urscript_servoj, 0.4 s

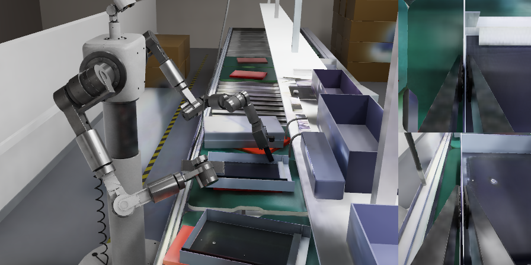R joints 123 -71 -120 -86 82 77 -61, 365 -51 63, -1 84 -54, 100 1 -1, 3. L joints -125 -99 143 -77 -3 90 -54, 646 149 53, 42 0 -91, 1 -100 0, 3. Camera 518 -1776 872, -10 93 -34, 99 10 0
servoj([2.1392, -1.2473, -2.1006, -1.4967, 1.4292, 1.3391, -1.0621]) # right
rq_move(247) # right
servoj([-2.1887, -1.7236, 2.4875, -1.3423, -0.0567, 1.5790, -0.9342]) # left
rq_move(247) # left

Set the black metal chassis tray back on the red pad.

servoj([2.1246, -1.2439, -2.1041, -1.4794, 1.4279, 1.3186, -1.0909]) # right
rq_move(148) # right
servoj([-2.1930, -1.7092, 2.5191, -1.3172, -0.0771, 1.5382, -0.9493]) # left
rq_move(146) # left
